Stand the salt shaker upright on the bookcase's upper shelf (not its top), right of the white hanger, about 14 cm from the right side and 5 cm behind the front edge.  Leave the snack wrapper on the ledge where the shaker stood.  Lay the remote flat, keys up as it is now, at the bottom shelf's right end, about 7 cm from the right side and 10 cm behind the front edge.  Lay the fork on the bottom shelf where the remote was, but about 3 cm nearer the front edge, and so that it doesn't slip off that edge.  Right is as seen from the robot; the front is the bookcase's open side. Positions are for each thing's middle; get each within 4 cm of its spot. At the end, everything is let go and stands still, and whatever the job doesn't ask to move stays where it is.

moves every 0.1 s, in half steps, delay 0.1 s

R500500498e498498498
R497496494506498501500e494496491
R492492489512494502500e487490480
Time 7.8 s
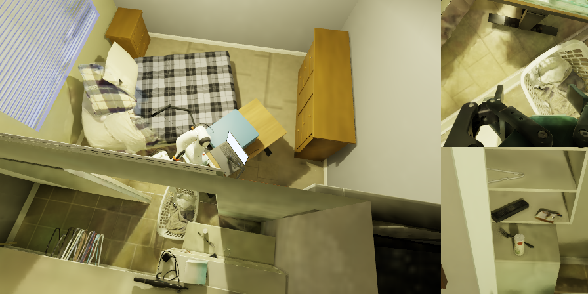C569 R363999393511599506572496431087e459933443

R487486480521488505500e476484467
R481478469530484507500e466478453
R476474455538482508500e453472437
R476470439544478509500e441470425
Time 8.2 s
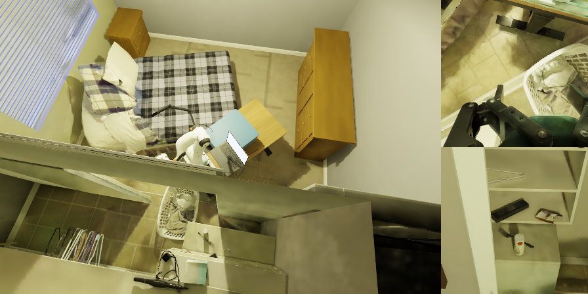C569 R363999390508599514577503436087e458931440

R477470421548474508500e431468412
R481472398548468510500e421470404
R489478374548464510500e416476394
R502484352546458511500e409482389
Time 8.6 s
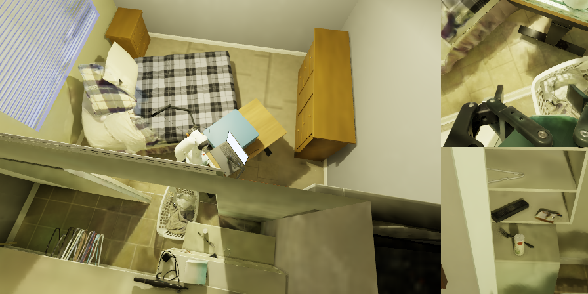C569 R361999378498594535585520451087e451928429

R519490331544454511500e406488386
R540496311538452512500e402496382
R564500297532450509500e400504383
R590502286523448506500e400514385
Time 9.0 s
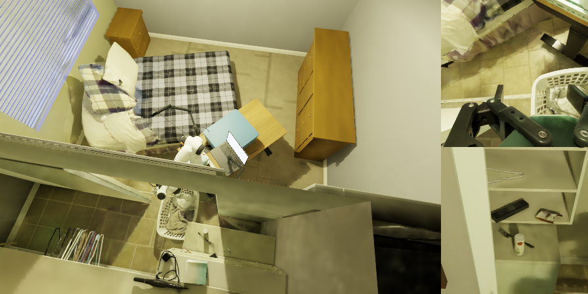C569 R367999354480584551592534480087e441926415

R616500284515448504500e399520389
R641494286506448499500e399528393
R664482292499450496500e402534397
R680464304490452489500e401540403
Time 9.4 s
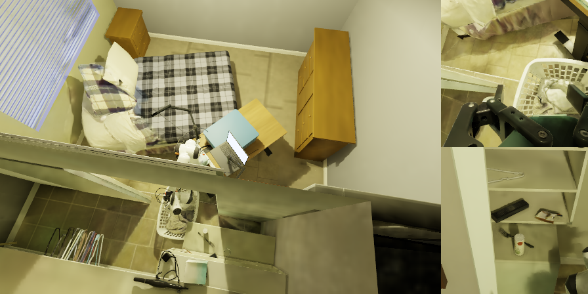C569 R385999324462579548592538510087e430928402

R693442316481456483500e398546409
R686420339476466476500e400548419
R670400364472474468500e401552427
R651384386469480462500e402554433
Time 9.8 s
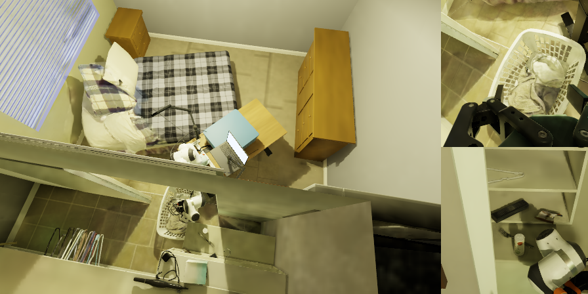C569 R416999298455584530588535531087e421933391

R631370407469486459500e405556441
R605362426468492455500e408556448
R580356444472498452500e415556453
R554360459474502454500e422554458
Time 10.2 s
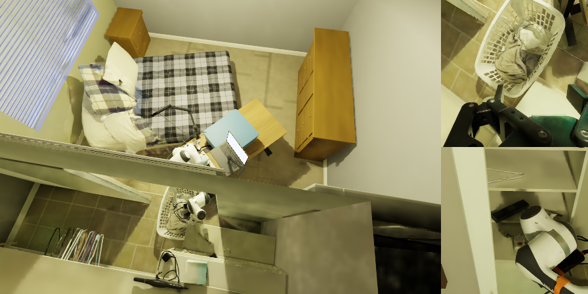C569 R437994285468594511590526536087e411938385

R530368471478504455500e429552465
R513382480481506459500e438548470
R500398486484508462500e449542474
R492416491489508467500e458536479
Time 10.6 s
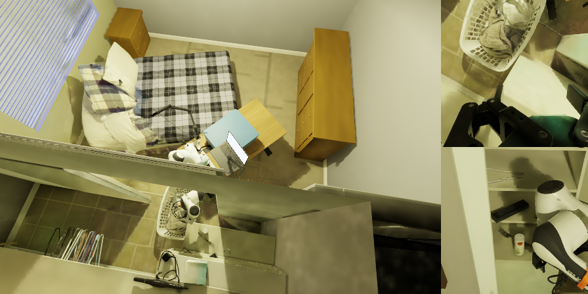C569 R443975280489599498594511533087e402944381

R489436496492508475500e471528483
R492456499495506485500e482520487
R494476501499504492500e490512491
R498488502
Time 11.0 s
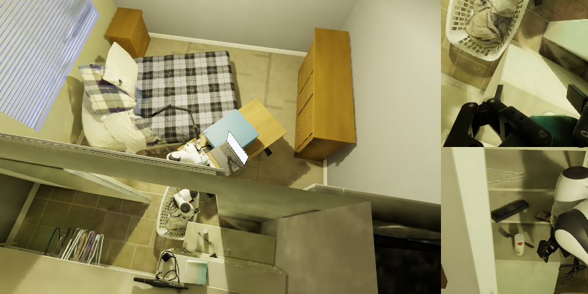C569 R442965279502600493595500531087e397948379

R498492502
R498492502
R500492502
R500492502
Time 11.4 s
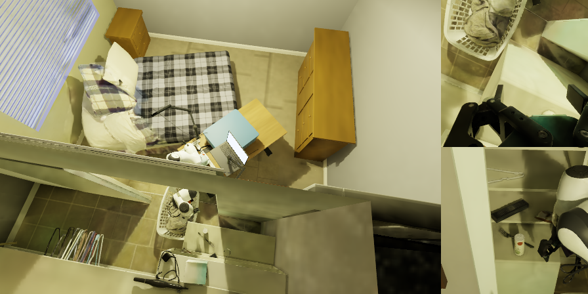C569 R442965279502600493595500530087e396948379

R500496500
hold
hold
hold
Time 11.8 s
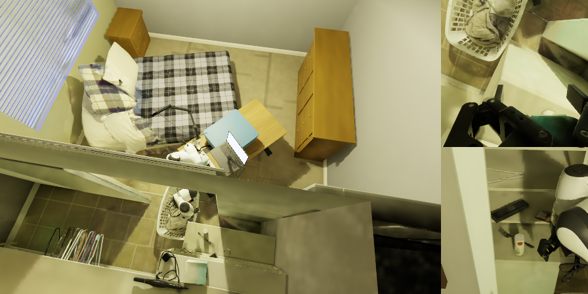C569 R442964279502600494595500530087e397948378

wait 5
R509504492487498494500
R516508485474496490500
R528518475452494482500
R536528470439492476500
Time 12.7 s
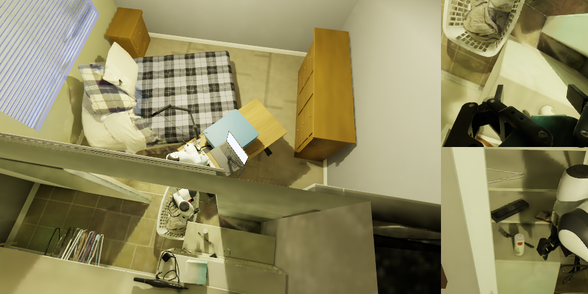C569 R443963277504599488595500530087e393950380

R542536471430490471500
R549540478426488468500
R556540483423486464500
R563538488423482462500
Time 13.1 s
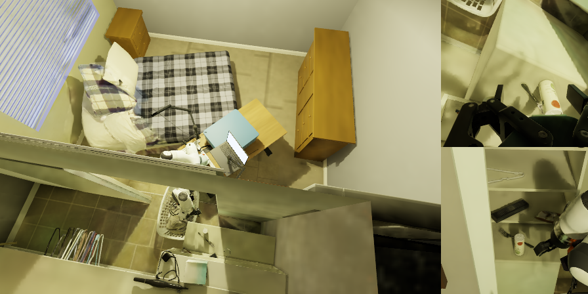C569 R447966269515589457595500533087e378958388

R568534495423480462500
R569530499423480462500
R567530501427480463500
R565528503429480465500
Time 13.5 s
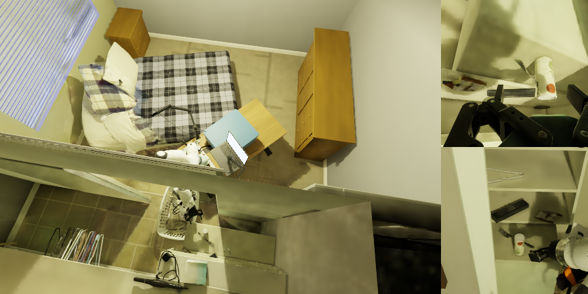C569 R453970262529563428593501537087e364974393

R556522509442482469500
R547514513453484475500
R532504519471488483500e486536512
R522496521484490488500e492510513
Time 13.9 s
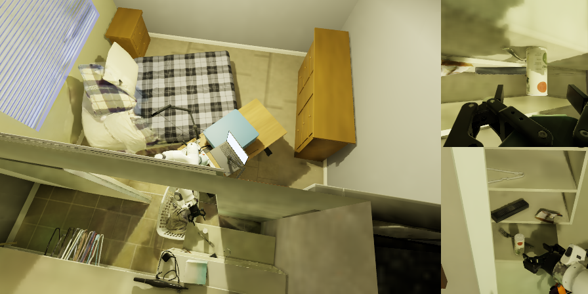C569 R460975259539536415591501542087e359988394

R515492520491492493500
R511492520495494497500
R509494519
R507496517
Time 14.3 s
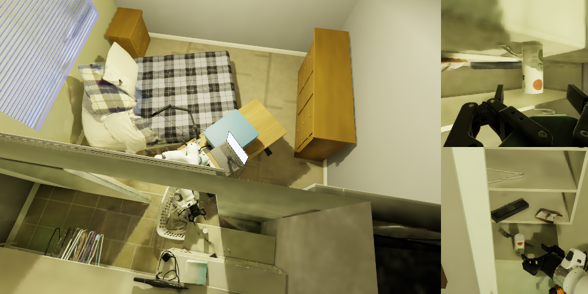C569 R461974260543531415589500545087e358991394

R505500515
R500504512
R497506507
R498506502
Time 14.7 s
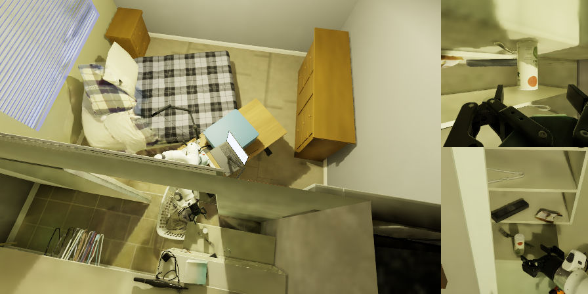C569 R462973262545529415589499546087e358991395

hold
hold
hold
hold
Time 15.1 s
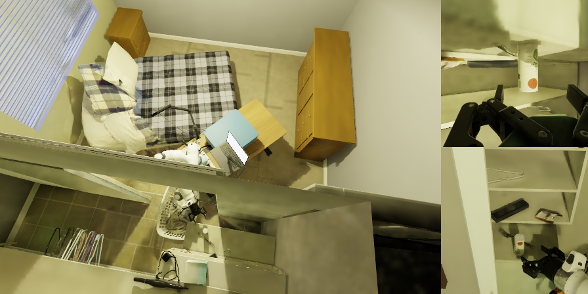C569 R462974262544529415589500546087e358989396

hold
hold
R498498498
R498498498
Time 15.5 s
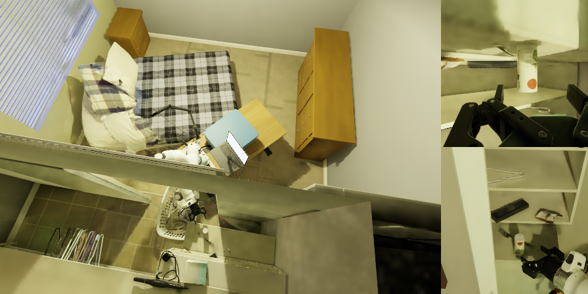C569 R462974262544530415589500546087e358988396

R498496498
R498496498
R500498498
hold
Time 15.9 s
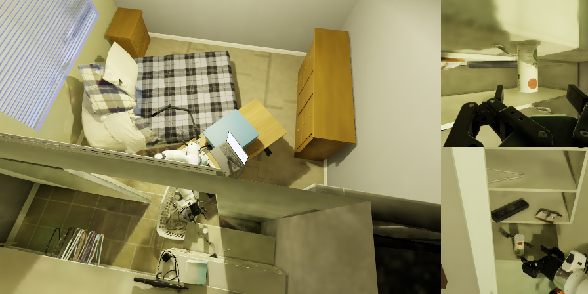C569 R462974262544530415589499546087e358988395

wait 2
R512506476
R525514453
R536520433
R543522426e534492425
R543518428e537488429
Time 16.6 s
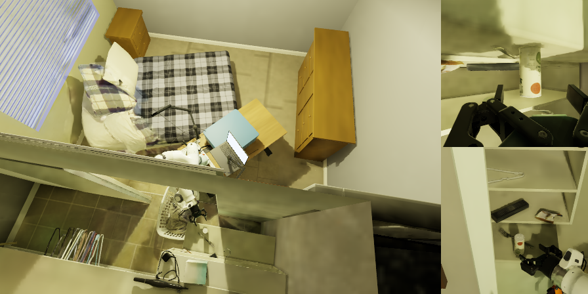C569 R464976257544530416589499546087e359989391

R531510444
R523506454
R516506461
R513508465
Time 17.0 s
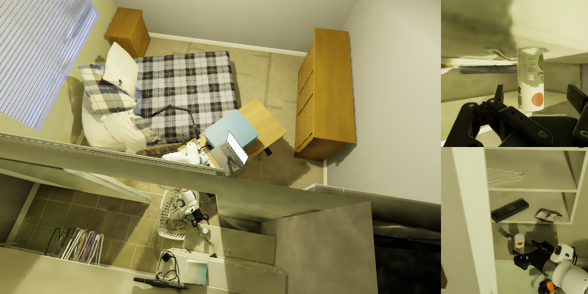C569 R468978250546530416588499547087e363989383

R514508471
R514508473
R514508475
R514508475
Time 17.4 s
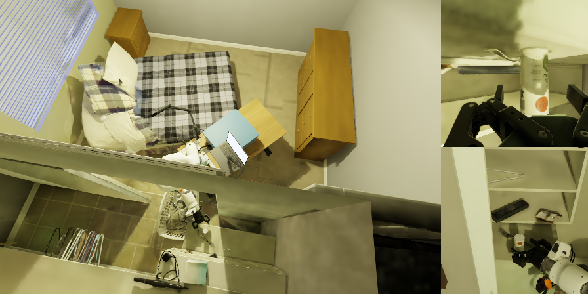C569 R470979247545530416588499547087e365989381

R514510475
R515510477
R513508482
R510506486
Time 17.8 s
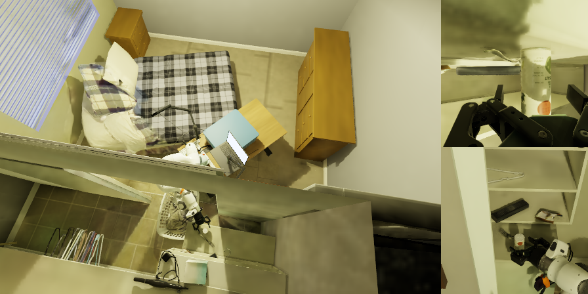C569 R471979245545530416588499547087e366990379

R508506489498504500460
R507506491498504500460
R505506493500504502460e508480497
R507506493500504502460e508480497
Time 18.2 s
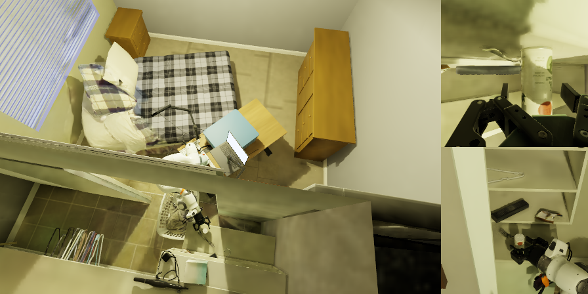C569 R471979244545529416588499547070e366990378

R505506493500502502460
R505502495500502500460
R502502498500502500460
R500500498500500500460
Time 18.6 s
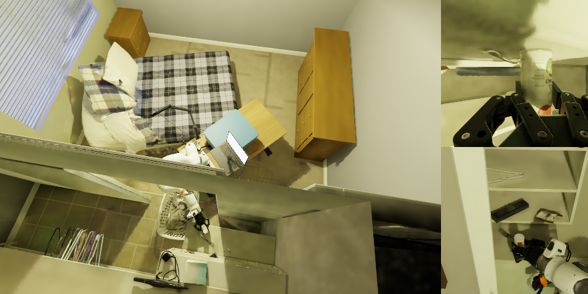C569 R472980243544530415589500546041e367988377

R500500500500500500460
R500500500500500500460
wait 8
R500474500
R500448500
R484400488500504500490
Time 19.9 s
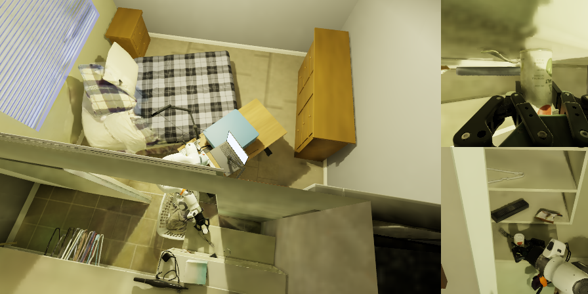C569 R472979243544529415589500546041e368987377

R468362477500510502490
R444340458501518506490
R430336445501524508490
R421338436501528508490
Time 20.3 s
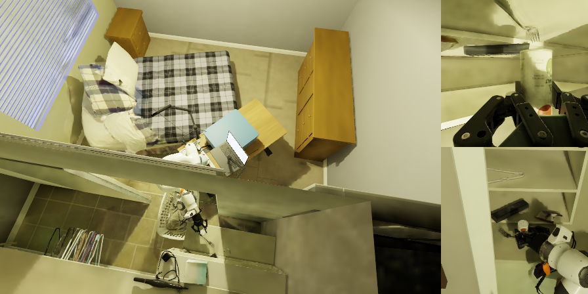C569 R465958238539527412592497540041e371980377

R416342431503528508490
R412350423503528508490
R409356416505530505490
R413392393505528505490
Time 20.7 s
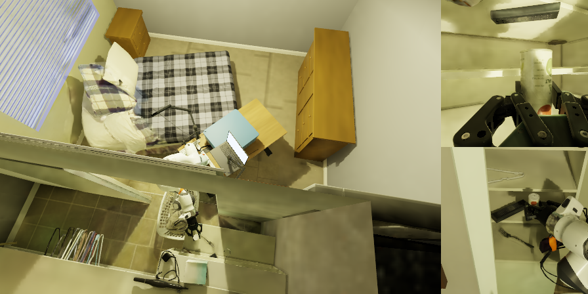C569 R455938230527527408596498528041e377971375

R418426374505526505490
R430470356507522505490
R434502345507520505490
R441520354509518505490
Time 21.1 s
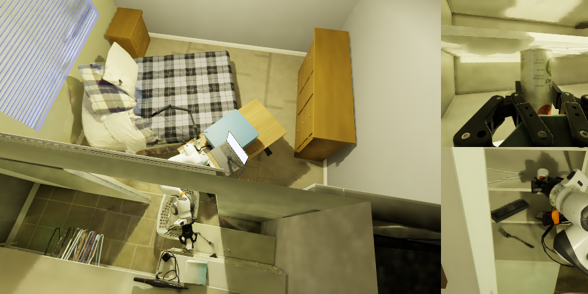C569 R446924215515526405599498515041e390966366

R446526367509516505490
R454532394507514505490
R460540415507510507490
R468554440507508507490
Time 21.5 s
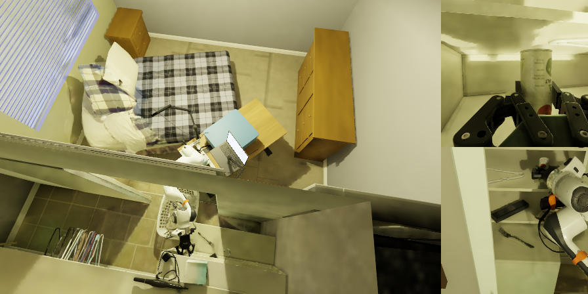C569 R441922199508526404600497508041e405968356

R473566458509504507490
R479572469509502507490
R482574477509500507490
R486570478509498505490
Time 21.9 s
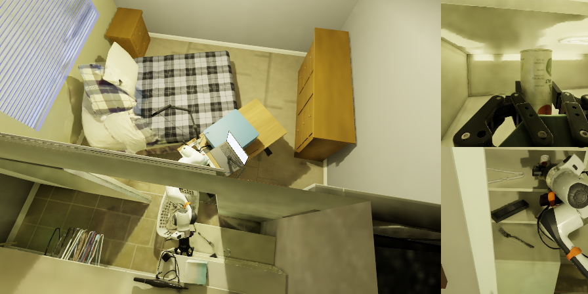C569 R438923195505526404600498504041e411968353

R490566479509498505490
R491564481509496505534
R491564481509496505534
R491564481509496505534
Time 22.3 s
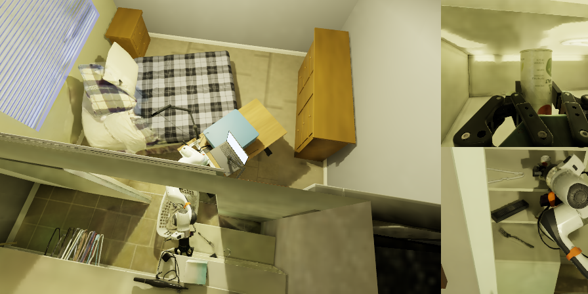C569 R438923195505526404600498504045e411969353

R493560483507498505526
R496546488507498503518
R501526496502498502509
R506506501
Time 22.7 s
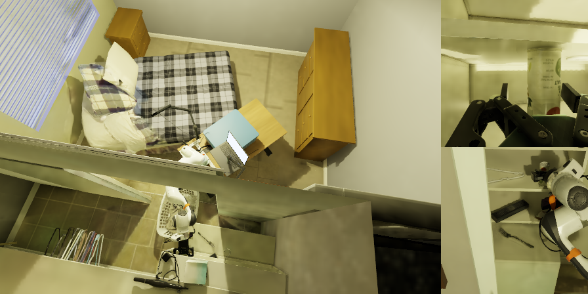C569 R436931192505529404600500505075e411971352

R507496505
R503492506
R501492506
R499492504
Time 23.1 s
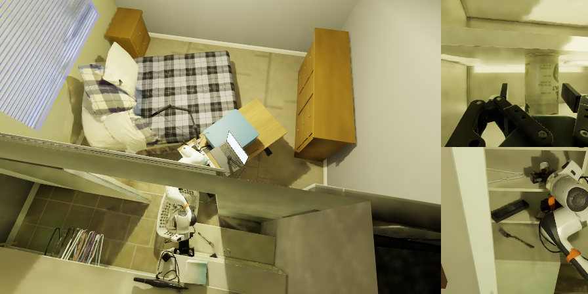C569 R437932192506529405600500506076e410972352

R499492504
R498494502
R500496502
hold
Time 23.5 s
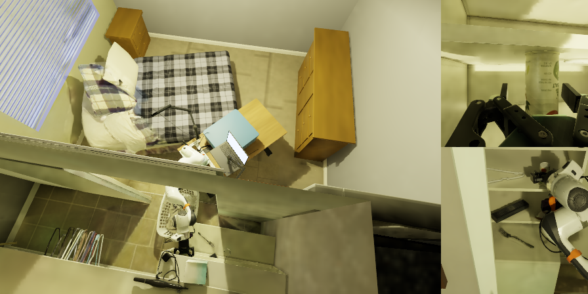C569 R437931192506529404600500506076e409971352

hold
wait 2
R497498519
R496496539
R493490580502500500507
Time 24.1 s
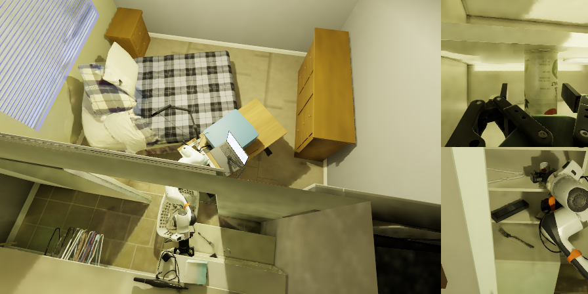C569 R437931193506529404600500506076e408971354

R489486615502500502507
R483518631511500502509
R480556635517500505500
R481610584527498506500
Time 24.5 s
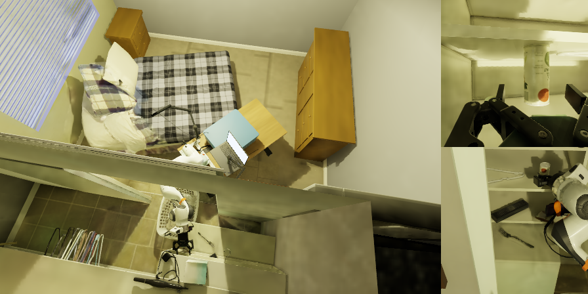C569 R435928206506528404600499506085e394968362

R484646535533496505500
R487662494537496502500
R491664467536494500500
R493652459534492498500
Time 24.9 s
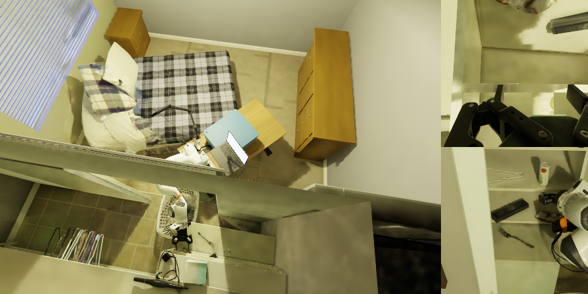C569 R430952212503545411600501504087e384969369

R494640454530490499500
R497608458524490500500
R499580460520490501500
R503542471514492500500
